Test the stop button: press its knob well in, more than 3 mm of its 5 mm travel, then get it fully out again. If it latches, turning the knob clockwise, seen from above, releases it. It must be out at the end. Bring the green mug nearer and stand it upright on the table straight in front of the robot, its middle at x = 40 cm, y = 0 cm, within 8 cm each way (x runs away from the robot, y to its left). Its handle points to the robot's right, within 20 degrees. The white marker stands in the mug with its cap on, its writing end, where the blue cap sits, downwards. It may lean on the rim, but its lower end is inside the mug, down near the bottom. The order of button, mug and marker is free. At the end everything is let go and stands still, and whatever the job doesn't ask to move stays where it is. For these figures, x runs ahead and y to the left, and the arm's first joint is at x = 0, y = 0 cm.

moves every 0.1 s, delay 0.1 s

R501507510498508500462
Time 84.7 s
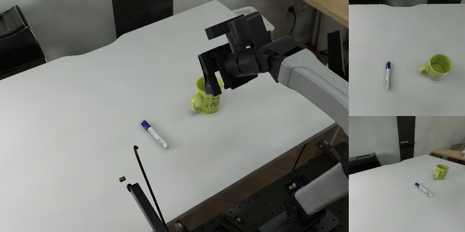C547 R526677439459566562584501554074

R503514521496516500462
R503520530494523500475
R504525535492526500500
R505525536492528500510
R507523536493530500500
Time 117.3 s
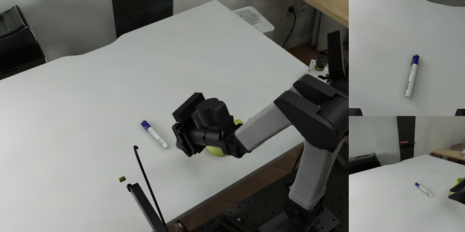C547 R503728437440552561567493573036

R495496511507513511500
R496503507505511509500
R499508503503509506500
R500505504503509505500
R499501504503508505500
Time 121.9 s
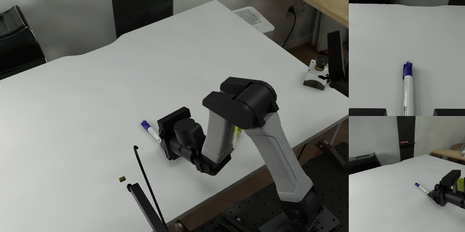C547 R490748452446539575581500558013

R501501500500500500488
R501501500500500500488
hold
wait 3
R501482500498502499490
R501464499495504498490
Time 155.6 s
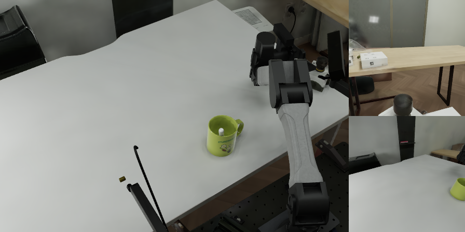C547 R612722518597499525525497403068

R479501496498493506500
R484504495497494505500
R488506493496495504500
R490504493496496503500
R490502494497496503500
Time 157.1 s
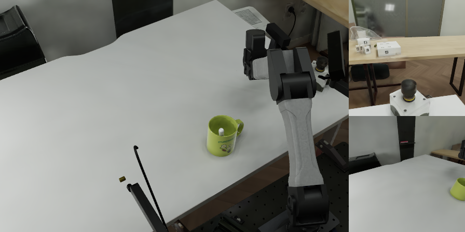C547 R602720515592510537537498407068

R499500498
hold
hold
hold
hold
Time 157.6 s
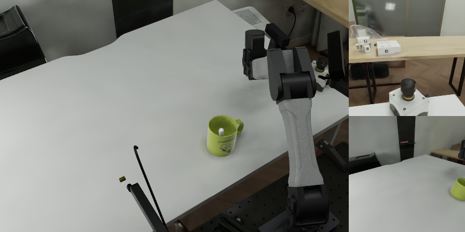C547 R601720514592510537538497407068

hold
hold
hold
hold
hold
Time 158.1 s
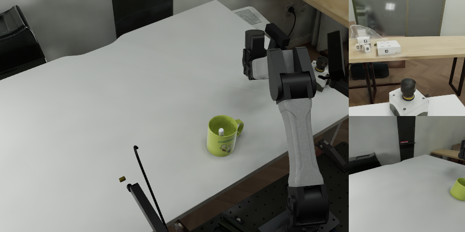C547 R601720514592510537538497407068

hold
hold
hold
hold
hold
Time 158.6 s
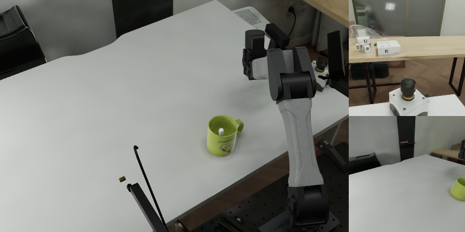C547 R601720514592510537538497407068

done
